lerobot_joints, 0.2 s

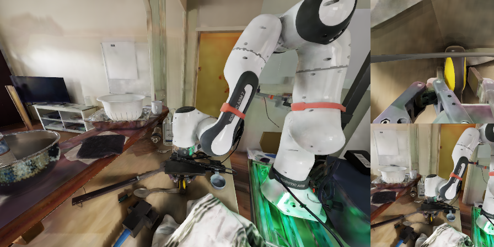R joints -5 9 25 -149 -11 157 98, 408 168 18, 0 1 -100, 93 37 1, 38. Camera 255 544 473, 35 -86 -38, -92 -39 4
{"j1.pos": -4.9, "j2.pos": 9.2, "j3.pos": 25.2, "j4.pos": -148.7, "j5.pos": -10.8, "j6.pos": 156.9, "j7.pos": 97.9, "grip.pos": 44}

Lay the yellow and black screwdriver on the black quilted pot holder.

{"j1.pos": -5.1, "j2.pos": 7.9, "j3.pos": 25.6, "j4.pos": -149.4, "j5.pos": -10.0, "j6.pos": 156.7, "j7.pos": 97.2, "grip.pos": 44}
